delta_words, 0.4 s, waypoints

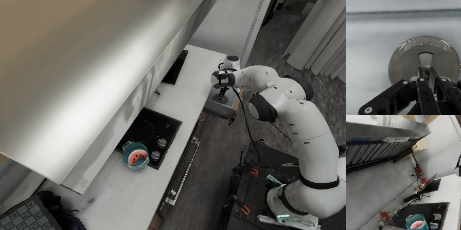R 345 1005 839, 2 100 0, -43 1 -90, 12. Camera 1065, 0 83 56, 100 0 0

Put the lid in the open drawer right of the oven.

R left 2 away 1 ccw 1 tipleft 1 close 12
